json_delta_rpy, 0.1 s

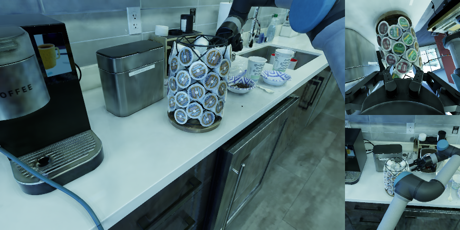R 638 112 216, -53 80 -29, -85 -47 25, 60. Camera 72 569 402, 74 -39 -54, -45 -89 2

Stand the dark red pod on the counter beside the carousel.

{"arm": {"position": {"x": -0.7, "y": 0.9, "z": -0.6}}}
